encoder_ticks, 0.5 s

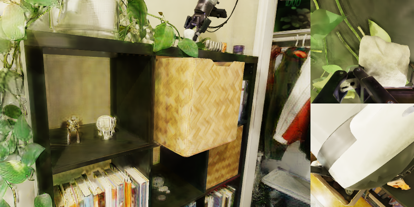R joints 5 21 -17 -61 24 96 -96, 720 -10 62, 28 26 -92, -96 9 -26, 61. Camera 81 686 -79, 77 -61 -19, -61 -79 3
2105,2291,1860,1356,2318,3144,952,61

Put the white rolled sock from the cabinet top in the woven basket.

2105,2282,1862,1343,2318,3151,952,20
